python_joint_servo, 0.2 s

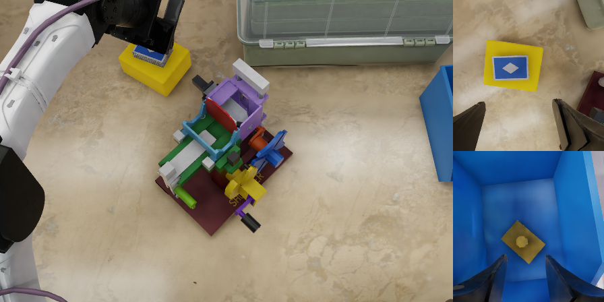R joints -35 82 39 1 -24 -18, 328 -449 82, 78 -3 -63, -6 -100 -3, 46. L joints -18 119 113 -46 1 5, 492 144 173, 55 -21 -81, -39 -92 -3, 82. Camera 1 1 849, 38 1 -93, 0 -100 -1
right.servo_j([-0.610, 1.431, 0.677, 0.025, -0.423, -0.322])
right.gripper.move(0.046)
left.servo_j([-0.317, 2.081, 1.967, -0.797, 0.025, 0.093])
left.gripper.move(0.082)

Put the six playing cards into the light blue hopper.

right.servo_j([-0.587, 1.437, 0.638, 0.098, -0.410, -0.317])
left.servo_j([-0.265, 2.202, 1.967, -0.689, 0.078, 0.125])
